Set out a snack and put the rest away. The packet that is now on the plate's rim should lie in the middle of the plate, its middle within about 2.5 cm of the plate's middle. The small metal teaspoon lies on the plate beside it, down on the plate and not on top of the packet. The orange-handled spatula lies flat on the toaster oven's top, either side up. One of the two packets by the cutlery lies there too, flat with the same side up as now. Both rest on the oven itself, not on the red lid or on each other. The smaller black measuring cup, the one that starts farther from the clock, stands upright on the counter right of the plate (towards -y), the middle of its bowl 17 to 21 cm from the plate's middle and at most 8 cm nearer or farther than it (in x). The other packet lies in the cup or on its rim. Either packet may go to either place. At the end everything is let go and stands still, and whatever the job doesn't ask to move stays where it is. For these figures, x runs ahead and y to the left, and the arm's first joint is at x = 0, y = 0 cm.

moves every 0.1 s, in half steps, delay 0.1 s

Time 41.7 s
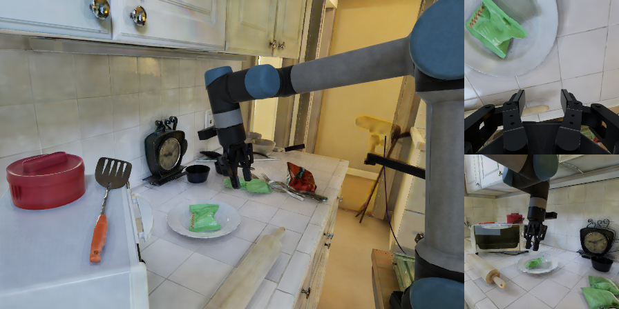C517 R508575451523597491557494582047

R459526773498474541500
R472520724500478533500
R486524757504474538500
R505526779508472539500
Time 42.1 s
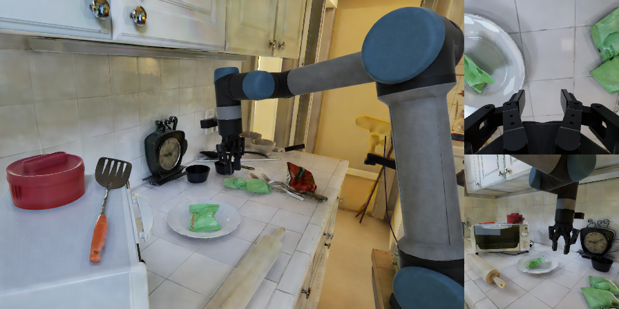C517 R504577479510599491549503587047

R509520724508478531500
R524522744512476532500
R540524746515476529500
R555524753519474530500
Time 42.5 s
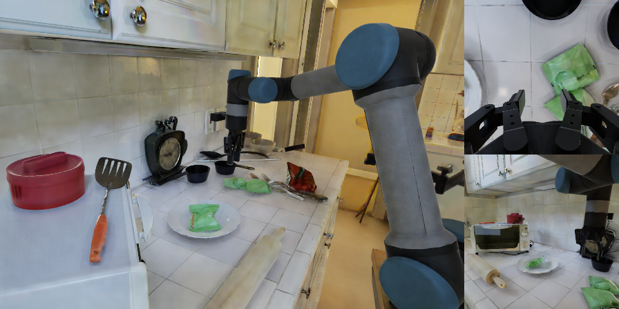C517 R506580508496600495539506592047

R547520699515480523500
R551518681516480519500
R549516650514484516500
R541514618511488511500
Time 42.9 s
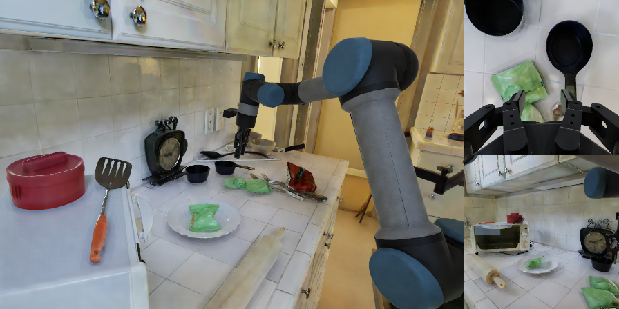C517 R512582532487599501530503595047

R528510582508492508500
R517506552505494505500
R507504529
R502504517
